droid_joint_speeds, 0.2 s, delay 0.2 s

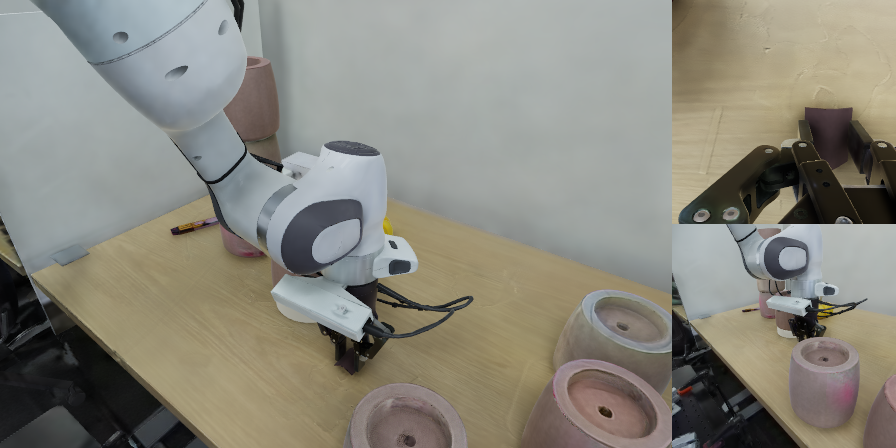R joints -5 13 -6 -139 0 151 -12, 472 -106 18, -5 -3 -100, -1 100 -3, 32. Camera 76 -368 556, 69 50 -52, 59 -81 0

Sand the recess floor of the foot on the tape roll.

[0.03, -0.01, -0.02, -0.02, -0.02, 0.03, 0.02, 1.00]
